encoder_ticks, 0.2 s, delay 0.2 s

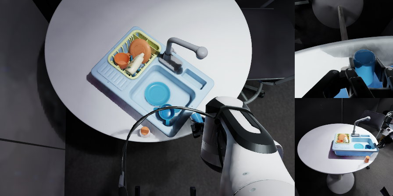R joints -22 27 5 -129 78 158 -113, 543 -147 22, 42 27 -87, -39 92 10, 37. Camera 392 44 821, 29 0 -96, 0 -100 0
1794,2350,2101,579,2940,3843,760,37

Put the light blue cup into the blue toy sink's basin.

1788,2170,2040,490,2763,3754,904,0
